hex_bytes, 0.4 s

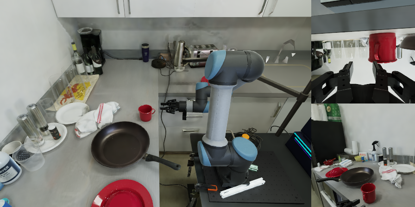R 48 729 885, -98 10 17, -17 -4 -98, 38. Camera 801, 0 62 78, 100 0 0

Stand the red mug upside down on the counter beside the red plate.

81A80D81D6486FC8088CF
